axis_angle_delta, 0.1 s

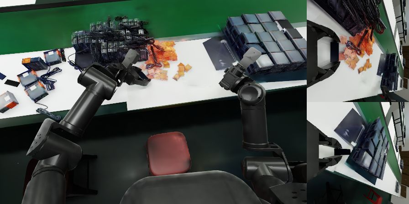R 536 -457 52, 43 -58 -69, -80 -60 0, 28. L 634 -6 7, 35 -63 -70, -87 -49 0, 72. Camera 140 24 734, 42 -6 -91, -15 -99 0

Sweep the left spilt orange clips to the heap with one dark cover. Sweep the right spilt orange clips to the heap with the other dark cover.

right position: 0.0 0.0 0.0; gripper: 2.3
left position: 0.0 -0.1 0.2; rotation: 0.56 -0.26 -0.79 0.3; gripper: 6.8
